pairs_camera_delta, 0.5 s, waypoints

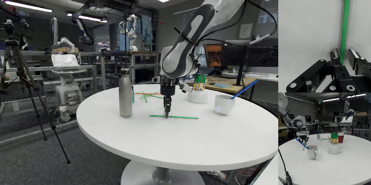R 143 119 711, 0 96 27, -11 26 -96, 23. Camera 312, 1 -97 -26

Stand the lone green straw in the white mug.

position x=+0 y=-1 z=-2 rotation rx=-0.2 ry=+0.1 rz=-0.1 grip=-15
